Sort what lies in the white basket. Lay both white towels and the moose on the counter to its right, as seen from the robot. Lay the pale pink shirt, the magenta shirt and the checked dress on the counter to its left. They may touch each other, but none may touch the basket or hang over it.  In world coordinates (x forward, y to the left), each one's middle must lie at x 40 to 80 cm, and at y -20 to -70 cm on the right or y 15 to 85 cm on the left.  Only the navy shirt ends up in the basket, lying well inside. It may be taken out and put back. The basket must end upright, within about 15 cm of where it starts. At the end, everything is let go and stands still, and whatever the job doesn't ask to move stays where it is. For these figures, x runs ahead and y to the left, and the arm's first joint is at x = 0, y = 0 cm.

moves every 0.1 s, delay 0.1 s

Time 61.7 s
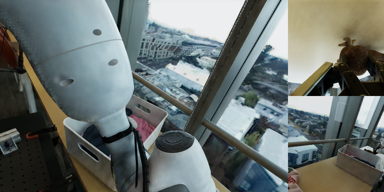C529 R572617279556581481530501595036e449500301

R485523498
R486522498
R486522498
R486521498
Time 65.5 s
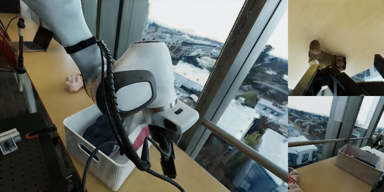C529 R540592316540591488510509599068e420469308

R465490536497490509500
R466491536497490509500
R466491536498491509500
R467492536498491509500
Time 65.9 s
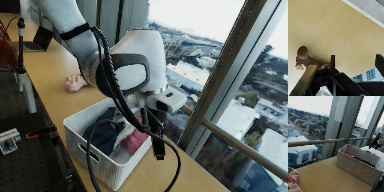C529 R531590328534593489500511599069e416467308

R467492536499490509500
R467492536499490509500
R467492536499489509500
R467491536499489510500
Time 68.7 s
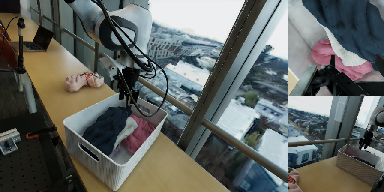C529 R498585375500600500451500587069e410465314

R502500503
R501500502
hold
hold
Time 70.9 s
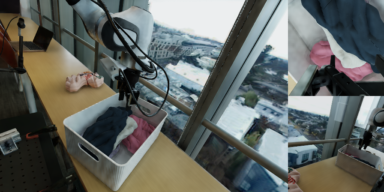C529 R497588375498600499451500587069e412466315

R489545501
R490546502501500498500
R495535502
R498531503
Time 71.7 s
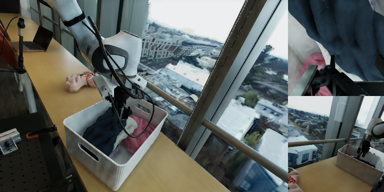C529 R492605374498600499450500586069e416470319

R502519504
R502517504
R502516504
R502516504
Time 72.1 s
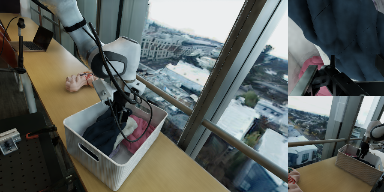C529 R492609374498600499450500586069e417472320

R502516504
R502514504
R503511504
R503509504
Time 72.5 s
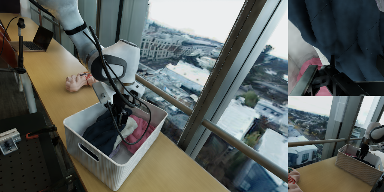C529 R492612374498600499450500586069e418473321

R503507504501501498460
R503506504501501498460
R503506504501501498460
R502506503501501499460
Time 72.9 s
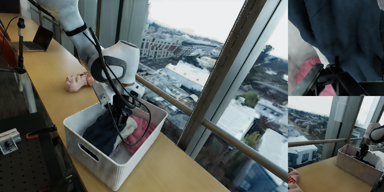C529 R492613374499600500450500586052e419473321

R500505502500501499460
R500504501500501500460
R499503501500501500460
R499503501500501500460
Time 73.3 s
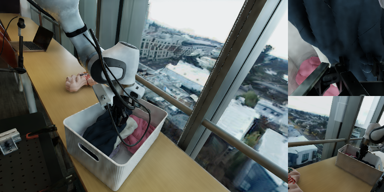C529 R493613375500600500450500587044e419474321

R499502500
hold
hold
hold
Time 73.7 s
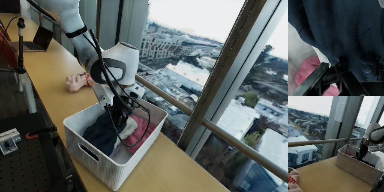C529 R493614375500600501451499587044e419474322

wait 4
R499481499
R499462499
R499442499
R499424498
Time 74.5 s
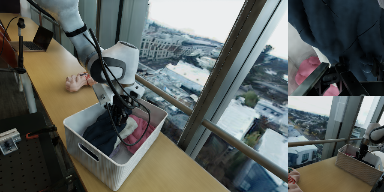C529 R493612376500600501451499587044e418473321

R500412497
R501429495
R501429493
R501430493
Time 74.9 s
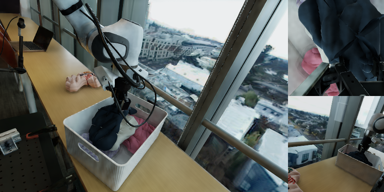C529 R492594377500600501451499587044e411466316

R502424493
R503416494
R503412493
R502411492
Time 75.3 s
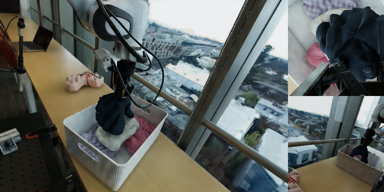C529 R492578377499600502451498587044e405462311

R502412491
R502434490
R503456490
R503475490497500499490
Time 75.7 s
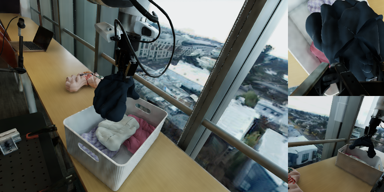C529 R492558378499600503451497587044e400459307

R504485490497500499490
R504486490497500499490
R505486491497500499490
R504486492
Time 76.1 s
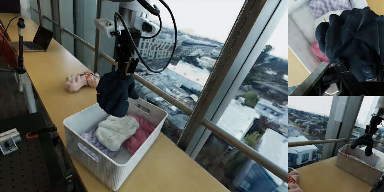C529 R492556377499600502451498587044e399459306

R503488495
R501492497
R500496498
hold
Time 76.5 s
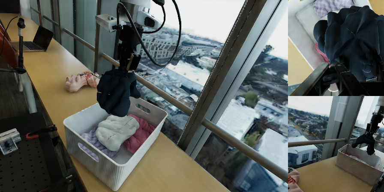C529 R493553375500600500451500587044e399459306

hold
R499502499
R499502499
R499502499
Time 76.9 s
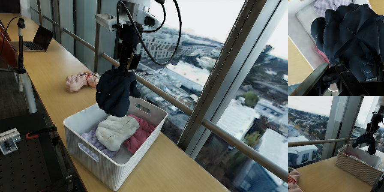C529 R493552375500600500451500587044e399459305

R499502499
R499502499
R499502499
hold
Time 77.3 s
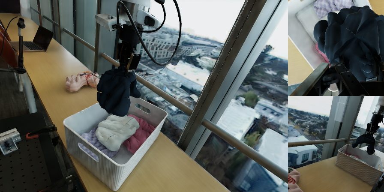C529 R493553375500600500451500587044e399459305

hold
hold
hold
hold
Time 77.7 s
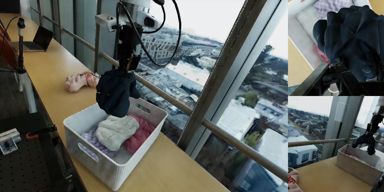C529 R493553375499600500451500587044e399459305

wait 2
R490498510500501498490
R480496519499503496490
R470495526499504496490
R463494530499503495490
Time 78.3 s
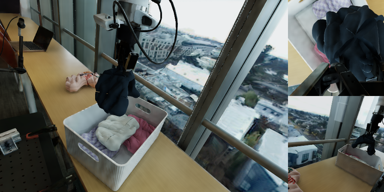C529 R490553377500600499452501588044e398458305

R461493530499503496490
R462493529499502496490
R464493528499502496490
R464494528499502496490
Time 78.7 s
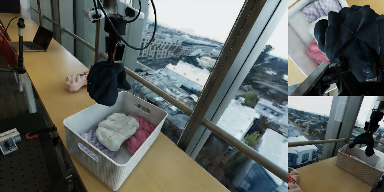C529 R479551387504600498454503589044e394457305

R464495528499502497490
R464495528499502497490
R464494527499502497490
R464494527499503497490
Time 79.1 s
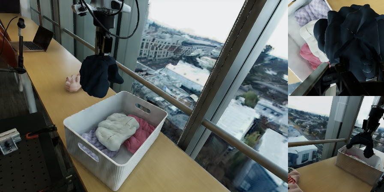C529 R468549396507600497455505589044e391457305

R464495527499503497490
R463495527498503497490
R464498527498502497490
R464500528498503497490
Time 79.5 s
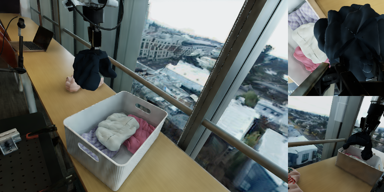C529 R457548405510599497458507590044e388457306

R467505529498503497490
R469511530497503496490
R475521530497504496490
R480531531497504496490
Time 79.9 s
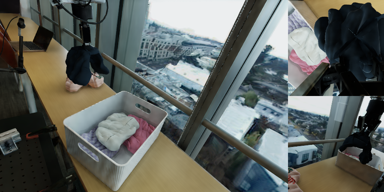C529 R446548412515599496460509591044e387457308

R490540529498504496490
R497546526499504495490
R505550521499503496490
R509551515499503496490
